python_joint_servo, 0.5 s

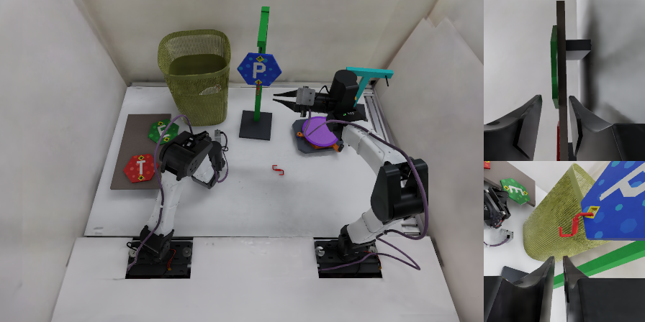R joints 12 90 70 17 -67 -49, 396 -69 312, 18 98 -3, 70 -10 71, 11. L joints -29 135 48 86 -70 89, 415 273 59, 75 66 -2, -1 -1 -100, 29. Camera -190 44 943, 50 -1 -87, -1 -100 0
right.servo_j([0.207, 1.575, 1.213, 0.303, -1.177, -0.857])
right.gripper.move(0.011)
left.servo_j([-0.506, 2.354, 0.842, 1.506, -1.227, 1.557])
left.gripper.move(0.029)

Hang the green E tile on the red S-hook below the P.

left.servo_j([-0.442, 2.356, 0.863, 1.490, -1.163, 1.559])
